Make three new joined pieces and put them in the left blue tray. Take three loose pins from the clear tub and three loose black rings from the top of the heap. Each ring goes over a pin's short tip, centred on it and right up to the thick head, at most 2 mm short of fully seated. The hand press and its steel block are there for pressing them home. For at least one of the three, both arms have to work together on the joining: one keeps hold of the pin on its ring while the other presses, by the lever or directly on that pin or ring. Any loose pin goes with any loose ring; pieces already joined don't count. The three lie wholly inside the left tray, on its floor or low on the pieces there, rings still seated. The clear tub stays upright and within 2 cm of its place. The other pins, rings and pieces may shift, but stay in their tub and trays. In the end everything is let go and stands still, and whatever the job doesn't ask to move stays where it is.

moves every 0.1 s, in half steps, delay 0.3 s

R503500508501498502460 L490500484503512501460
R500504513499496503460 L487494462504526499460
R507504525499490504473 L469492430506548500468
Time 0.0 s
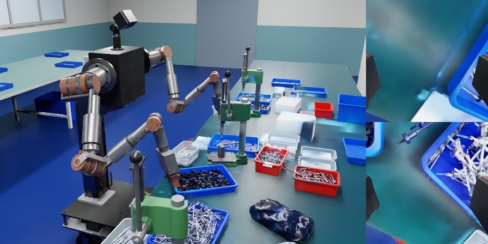C520 R495689581526596490533481407072e417664570 L570692793522597493530486406072e495671789

R511504536498484507487 L452492407509568501481e491512516
R515502550499480509495 L446490396509574501494e498512520
R520504563500478511500e548484511 L441492394511578500500
R523502566500476511500e553482513 L442492391511578500500
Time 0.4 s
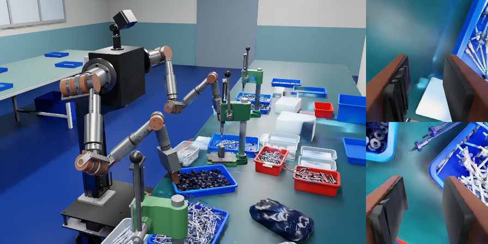C520 R497689586524597491539482409026e421664572 L563691783518598491504490401022e494672788

R523500566500474511500 L442492389510578503500
R523502566500476511500 L440490392510578503500e530490496
R523502566500476511500 L440490392511576500500e542486498
R524502568500476511500 L444492395511578500500
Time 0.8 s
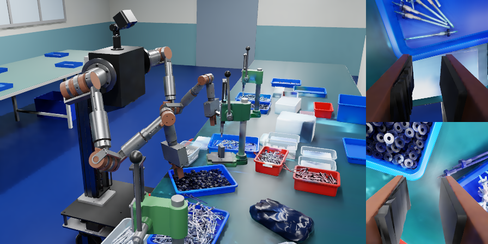C520 R502689602517598496558487419023e433661577 L548690758508599491442497419020e494672788

R525502570500474511500e552478528 L440490392510580503500
R522502569500474511500e550476529 L435490396509574501500
R523502564500476511500 L433492401508572499500e544462469
R521506558499478509500 L421496414504568499500e541468477
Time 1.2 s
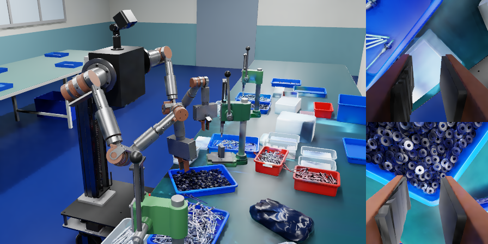C520 R508689617510600499573493432023e445658585 L534689736500600496406499466020e500668784

R519510553499480509500 L416498430503560497500
R512518540500486506500 L407504435502556499500
R508524529499490504500 L406506438499554498500e509476471
R502528512499494504500 L431520454499540498500e521480488
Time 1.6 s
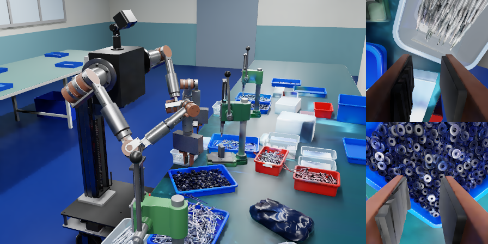C520 R512690629503600501583498445023e453655592 L519688719499600500401499511020e504663778

R499528503 L456530471499526498500
R495524498 L478530486499512498500
R494518496e497498491 L496524495
R496512495e499496490 L501514497e517494507
